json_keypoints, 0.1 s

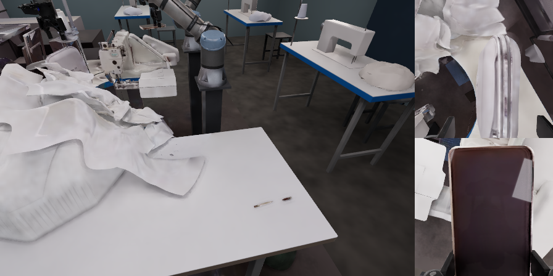R 240 -341 293, 0 0 -100, 30 -95 0, 81. L 771 -19 310, 0 0 -100, 85 -53 0, 88. Camera 251 1348 616, -17 -77 -62, -98 21 0
{"right": {"points": [240.9, -340.8, 413.4, 225.3, -292.7, 293.4, 255.3, -389.2, 293.4]}, "left": {"points": [770.7, -19.3, 429.7, 816.4, -47.5, 309.7, 724.9, 9.0, 309.8]}}

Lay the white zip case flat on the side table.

{"right": {"points": [241.0, -340.8, 413.4, 231.4, -311.6, 293.4, 249.6, -370.3, 293.4]}, "left": {"points": [776.2, -25.2, 414.9, 822.0, -53.6, 294.9, 730.5, 2.9, 294.8]}}
